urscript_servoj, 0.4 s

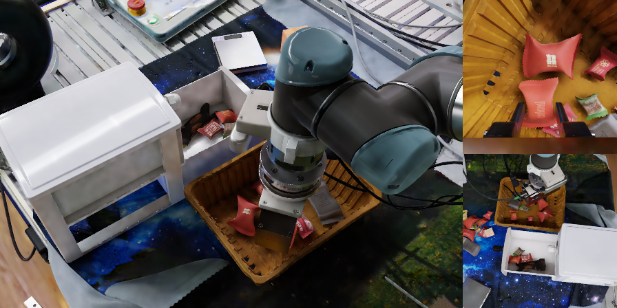R joints -3 -103 129 -117 -90 -33, 355 98 32, 1 0 -100, 51 -86 0, 38. Camera 123 411 724, 46 -40 -79, -65 -76 1
servoj([-0.0501, -1.7945, 2.2545, -2.0483, -1.5686, -0.5815])
rq_move(165)

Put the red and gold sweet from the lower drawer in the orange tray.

servoj([-0.0513, -1.7954, 2.2584, -2.0508, -1.5684, -0.5829])
rq_move(144)
